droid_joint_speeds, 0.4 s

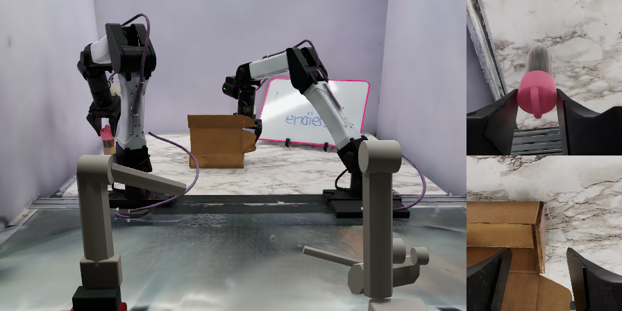R joints 40 133 119 -66 4 43, 349 6 69, 15 6 -99, -5 -100 -7, 65. L joints 34 77 62 -53 18 39, 243 441 145, 46 -4 -89, -13 -99 -2, 43. Camera -1078 50 461, 96 -1 -29, -1 -100 0

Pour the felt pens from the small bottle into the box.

[-0.16, -0.31, -0.32, 0.41, -0.35, -0.13, 0.24, -0.29, -0.02, -0.09, 0.45, 0.15, -0.45, 1.00]
